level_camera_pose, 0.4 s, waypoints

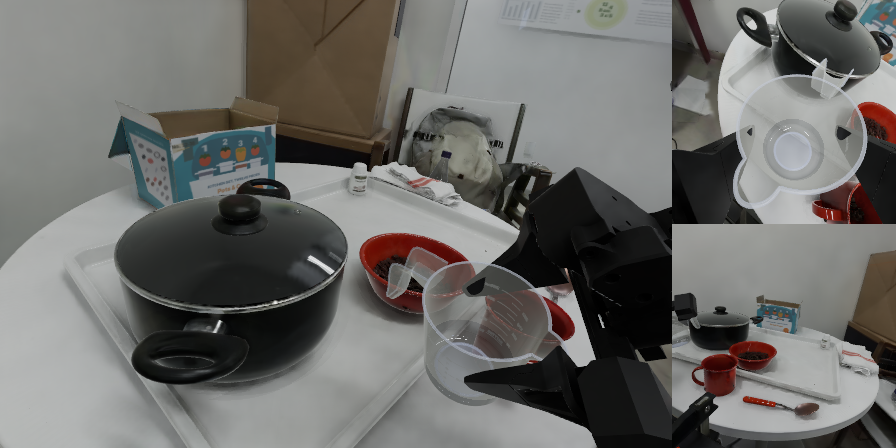R 125 176 199, -64 69 34, 21 -26 94, 71. Camera 318, 5 45 89, 99 -11 0
R531544300436569534521474594071

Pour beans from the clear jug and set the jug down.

R530557295432565534546501589030
